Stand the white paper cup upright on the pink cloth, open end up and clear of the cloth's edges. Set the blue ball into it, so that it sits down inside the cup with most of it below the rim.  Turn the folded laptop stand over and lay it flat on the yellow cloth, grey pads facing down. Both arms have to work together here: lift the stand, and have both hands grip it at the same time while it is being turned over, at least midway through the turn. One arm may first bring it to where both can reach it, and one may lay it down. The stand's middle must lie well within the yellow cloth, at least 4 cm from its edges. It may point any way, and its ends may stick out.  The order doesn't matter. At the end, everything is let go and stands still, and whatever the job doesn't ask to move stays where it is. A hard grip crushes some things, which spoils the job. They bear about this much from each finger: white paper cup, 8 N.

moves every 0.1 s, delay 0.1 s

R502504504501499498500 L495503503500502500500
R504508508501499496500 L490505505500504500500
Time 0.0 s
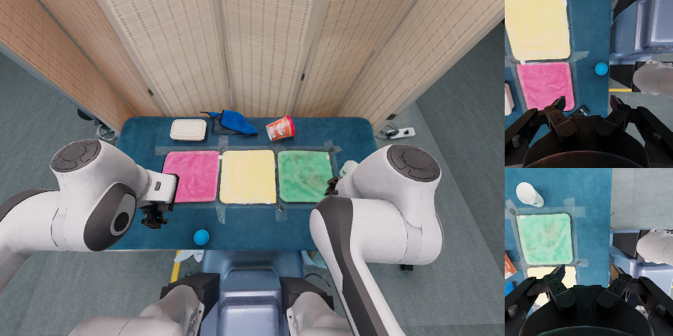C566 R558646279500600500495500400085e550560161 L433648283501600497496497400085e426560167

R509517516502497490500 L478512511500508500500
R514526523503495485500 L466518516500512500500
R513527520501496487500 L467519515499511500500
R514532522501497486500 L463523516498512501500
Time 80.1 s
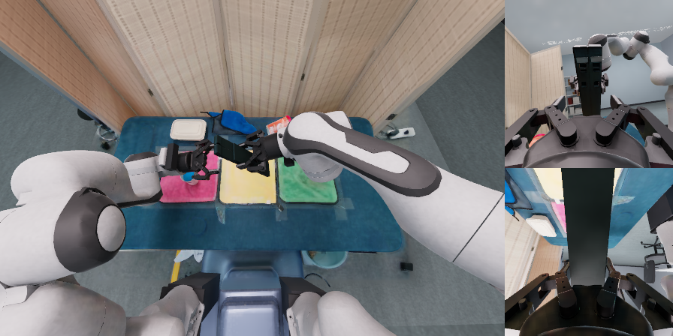C566 R487641323416555502502507400059e586564222 L471642324595470497500512401085e421571253

R497541517502502477490 L455493486498502522500
R498539517503502478490 L456494486498502522500
R499538517503502478490 L454495486498502522500
R499538516503501478490 L453496487498501522500
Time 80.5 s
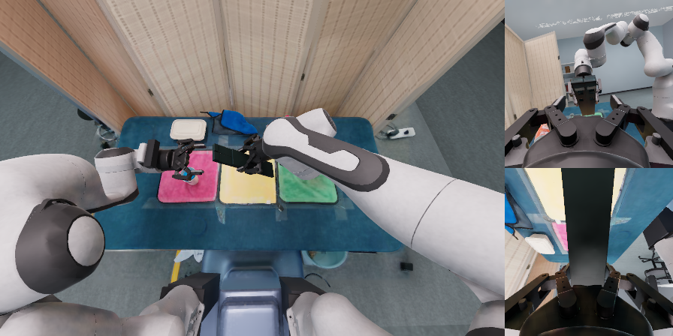C566 R486654326429570501503504400059e574562226 L458641323599487496497513401085e419566246

R499535515503501479490 L455497488497501522500
R498537516503501479490 L454497488497500522500
R498539516503501479490 L453496488497500522500
R498532514503501483490 L461496488498500519500
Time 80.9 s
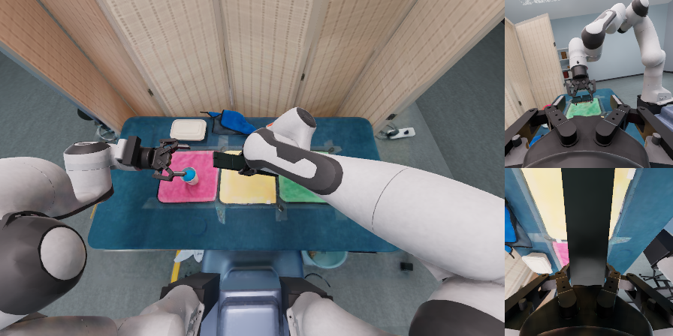C566 R487667328446584500505503400059e565562232 L444640321600505495495513401085e417563240

R496533514502501483490 L465496489498500517500
R495537515502501483490 L469497489497500516500
R493533515502501486490 L475499490497500513500
R490538515501500487490 L482499491497500510500
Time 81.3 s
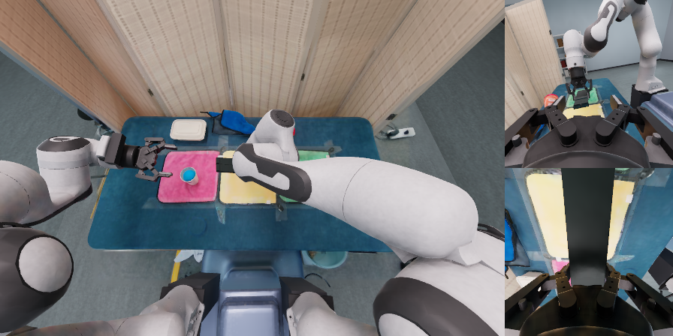C566 R489678330466594501504503400059e559565237 L435639320598519495493513401085e416561236

R489543516500499486490 L489500492497500507500
R490540516500499487490 L493500492496500506500
R489543515499499487490 L494501492496500506500
R489545514499499486490 L494501492496500506500
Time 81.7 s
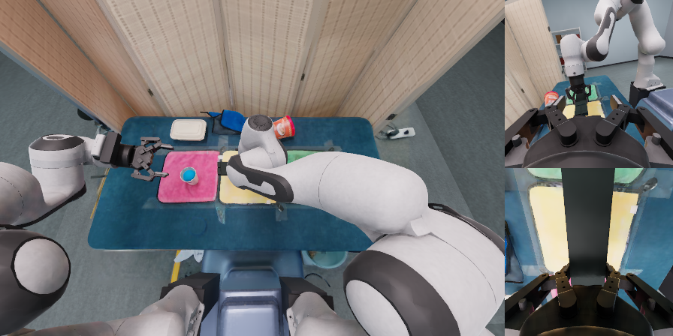C566 R489689333482598501505502400059e554569245 L432639320598521495492513401085e415561235

R490538513499500489490 L494500492497499506500
R490539512499500491490 L495498494498499504500
R491538511500499493490 L497497495499499503500
R493533510500499494490 L500498496
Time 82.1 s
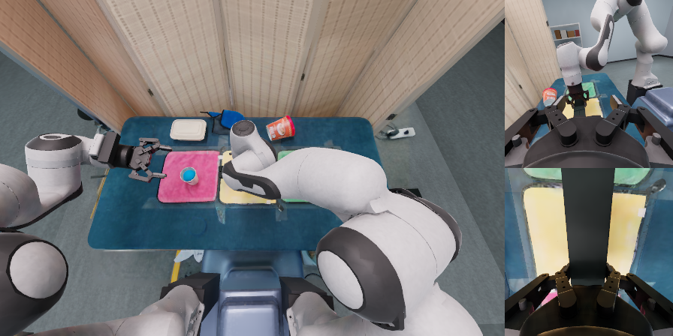C566 R488699335494600500504501400059e549575251 L431640319597525495492511401085e415560234

R492531508500499496490 L502500497
R492527506 L504502497
R492523505 L504504498
R492518505 L503503499
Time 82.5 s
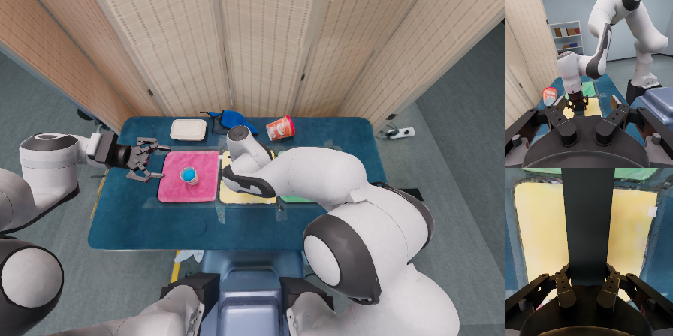C566 R488709336500600499504499400059e546580257 L430638318596526495492510401085e416559232

R491516505
R490514505
R489514505
R489514505 L499499501
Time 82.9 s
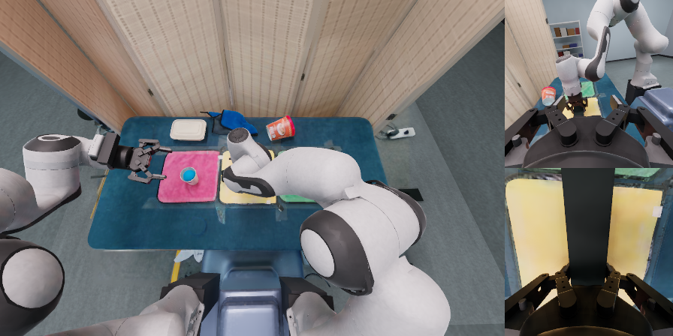C566 R489713336501600498504498400059e545583258 L431639317596526495492509401085e416559232

R489511505
R489512505e490508505
R489512506e490508505
R489510505
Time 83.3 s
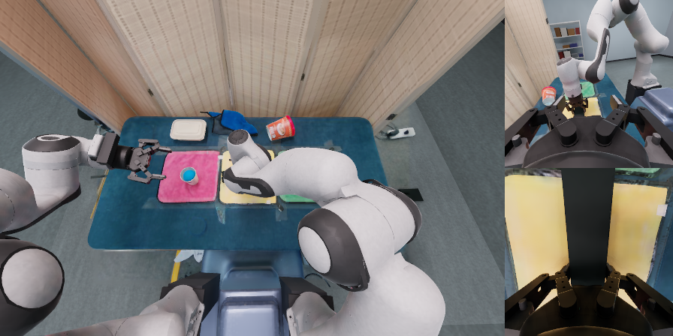C566 R489715336502600499504499400059e545584259 L431639317596526495492509401085e416559232

R488508504
R488506504
R488505504
R489504504
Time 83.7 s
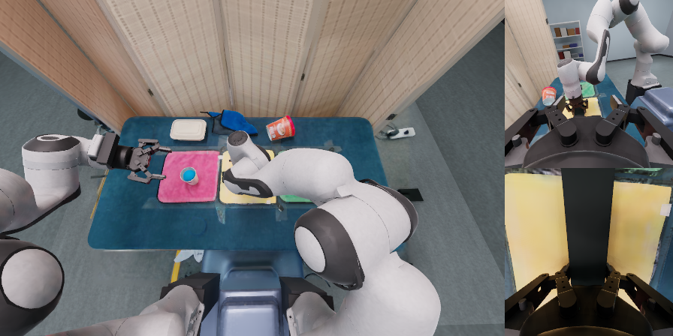C566 R489716336502600499505499400059e544584260 L431639317596526495492510401085e416559232

R490504503
R493503501
R496502500
hold
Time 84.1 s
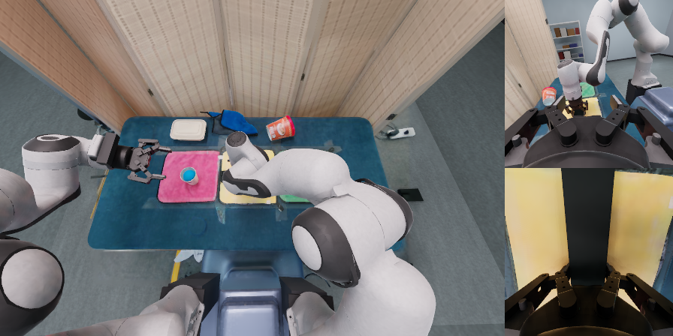C566 R487717337501600501505501400059e543585260 L431639317596526495492510401085e416559232

hold
hold
hold
R501500499499499500527
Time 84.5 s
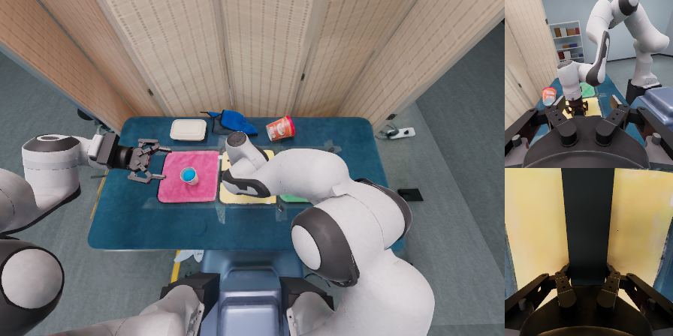C566 R486717337500600500505500400059e543586260 L431639317596526495492510401085e416559232

R501500499500499500527
R501500500500499500527
R501500500500499500518
R500500500500499500507
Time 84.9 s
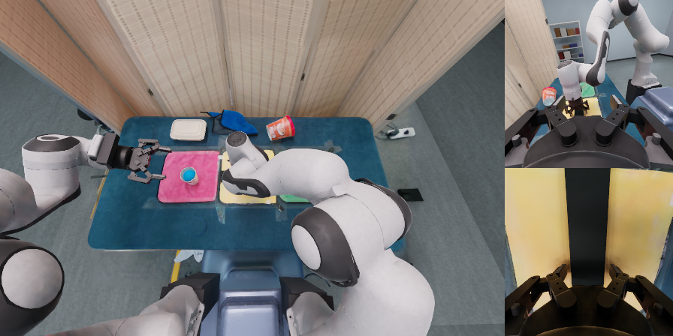C566 R486718337500600500505500400082e543586260 L431639317596526495492510401085e416559232

R500500499
R500499499
hold
hold
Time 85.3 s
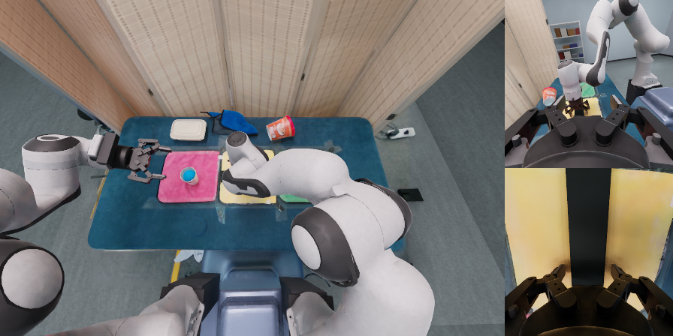C566 R486718337500600500505500400085e543586260 L431639318596526495492510401085e416559232

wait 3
R500494499
R500489499
R500476499
R501464499
R502447498
R505434497
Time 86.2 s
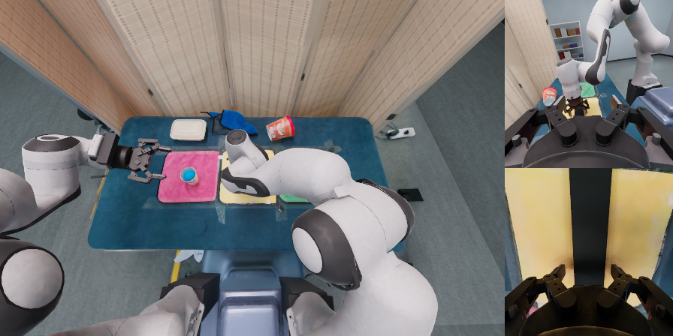C566 R485713338498600501505501400085e543584259 L431639318596526495492510401085e416559232

R507430495
R508431494
R509442493
R509453492
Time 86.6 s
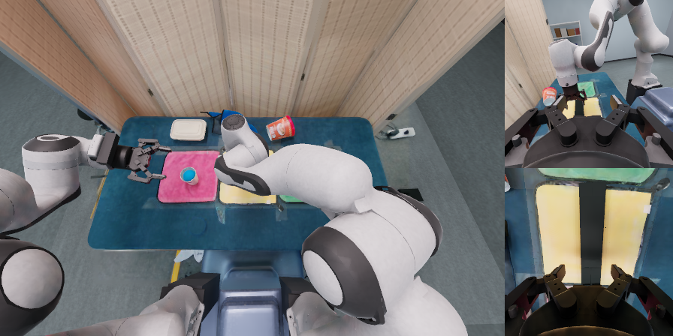C566 R484694339498600501505502400085e544576252 L431639318596526495492510401085e416559232

R508472492
R508486492
R507496493
R507500493
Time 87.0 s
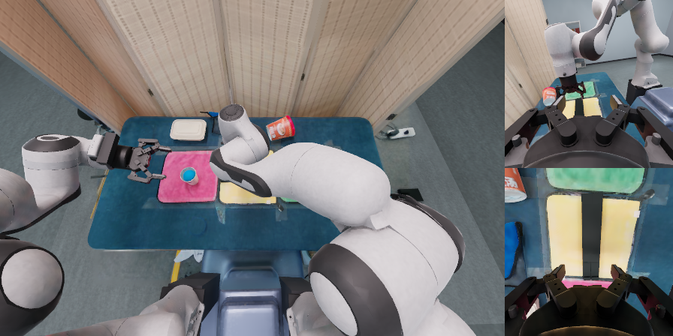C566 R485685339499600502505502400085e545572247 L431639318596526495492510401085e416559232

R507500493
R506500493
R505499494
R504498496
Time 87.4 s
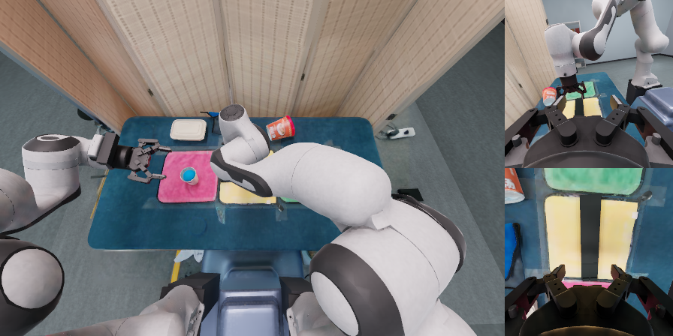C566 R485685338499600501505501400085e545572247 L431639318596526495492510401085e416559232

R502498498
R502497499
R501497499
R501498499
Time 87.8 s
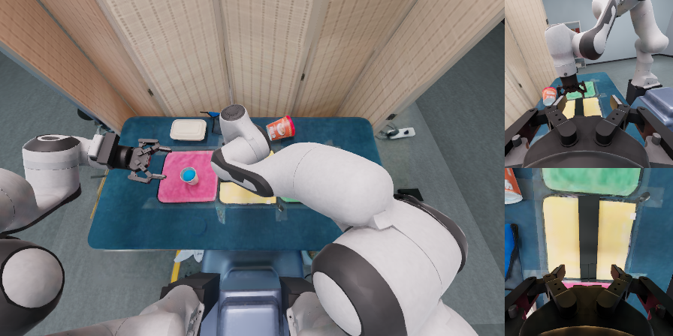C566 R486685337499600500505500400085e545571247 L431639318596526495492510401085e416559232

R501498499
hold
hold
hold
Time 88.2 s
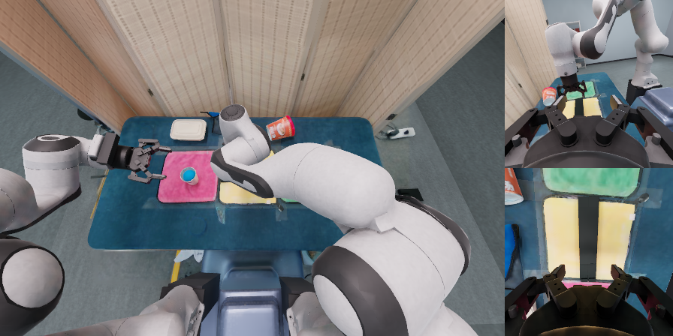C566 R486685337500600500505500400085e545571247 L431639317596526495492510401085e416559232

hold
hold
hold
hold
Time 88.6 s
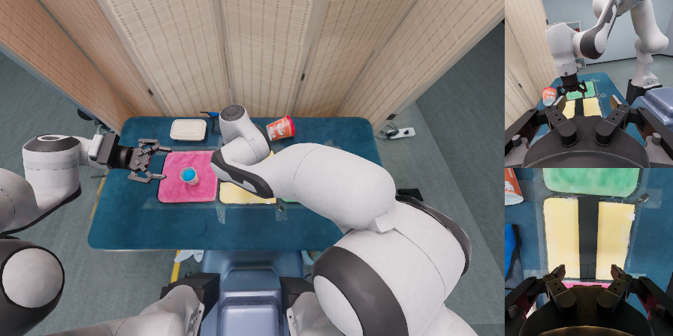C566 R486685337500600500505500400085e545571246 L431639318596526495492510401085e416559232

hold
hold
hold
hold
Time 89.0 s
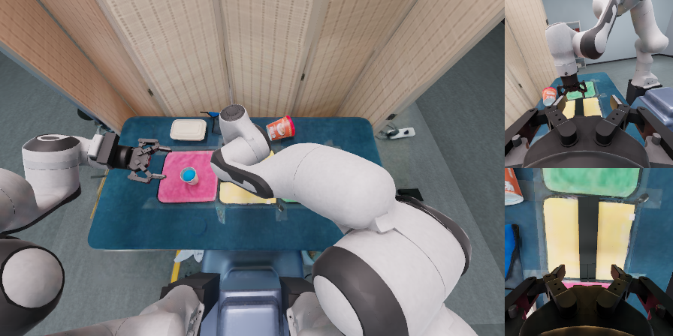C566 R486685337500600500505500400085e545571246 L431639318596526495492510401085e416559232

hold
hold
hold
hold
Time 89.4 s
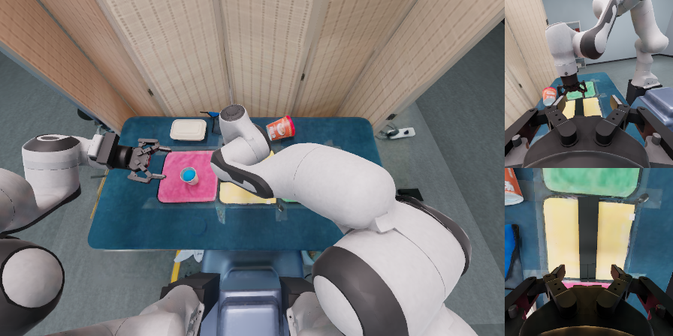C566 R486685337500600500505500400085e545571246 L431639318596526495492510401085e416559232

done
